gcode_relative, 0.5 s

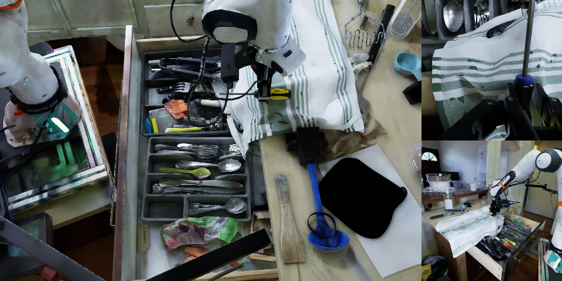R 545 -247 38, 6 -3 -100, 45 89 0, 26. Camera 208 -688 808, 18 42 -89, 92 -39 0

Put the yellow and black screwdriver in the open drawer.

G91 G1 X-0.5 Y0.2 Z-0.1 A0.0 B0.1 C0.1 S0.4
